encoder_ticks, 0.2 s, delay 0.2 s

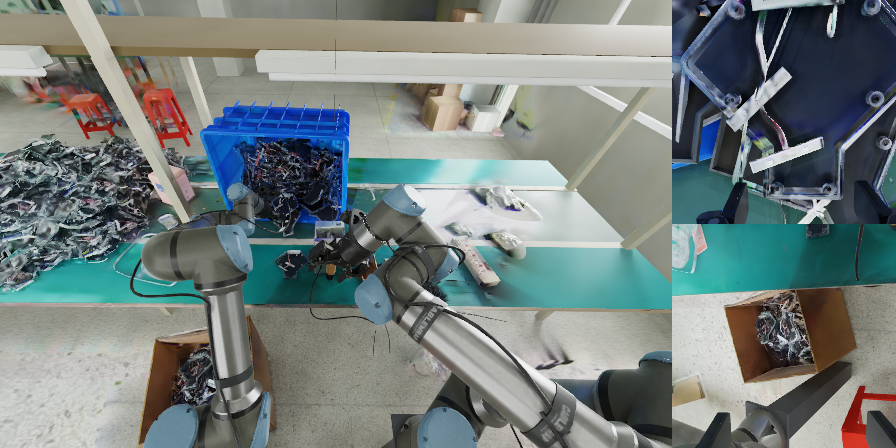R joints -46 -69 -113 -64 115 49, 322 -21 372, 0 55 -84, 1 -84 -55, 87. L joints -79 -133 -80 -35 67 25, 833 226 71, 42 -33 -85, -36 -91 18, 72. Camera -78 -48 967, 70 0 -71, 1 -100 1
1527,1267,763,1318,3355,2603,87,1148,535,1137,1646,2814,2337,72

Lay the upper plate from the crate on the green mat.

1527,1267,763,1318,3355,2603,87,1144,523,1135,1664,2812,2332,68
